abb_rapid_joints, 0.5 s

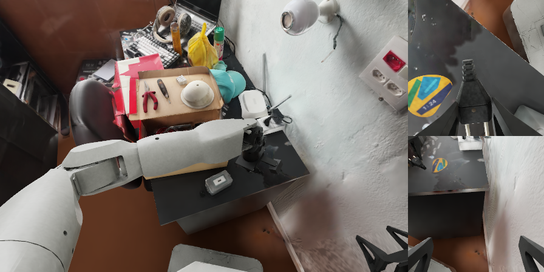R joints 46 -1 -37 135 2 -28 56, 271 -359 211, 75 33 -57, 40 -92 -1, 88. L joints 44 27 -75 -92 -20 34 71, 463 -55 75, -9 -22 -97, -91 41 -1, 32. Torso joints -241. Base. Head 10 59. Camera 150 70 790, 50 9 -86, 17 -98 0
T_ROB_R: MoveAbsJ [45.9,-1.2,-36.7,135.4,2.1,-27.9,56.1], vmax, fine, tool0;
T_ROB_R: g_MoveTo 88.2;
T_ROB_L: MoveAbsJ [43.6,27.1,-75.1,-92.2,-19.8,34.5,71.5], vmax, fine, tool0;
T_ROB_L: g_MoveTo 32.4;
Set_torso [-240.7];
Set_base [0.0,0.0,0.0];
Set_head [10.2,59.1];

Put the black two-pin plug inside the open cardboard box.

T_ROB_R: g_MoveTo 89.4;
T_ROB_L: MoveAbsJ [44.5,31.6,-72.5,-98.2,-18.1,36.4,73.6], vmax, fine, tool0;
T_ROB_L: g_MoveTo 0.0;
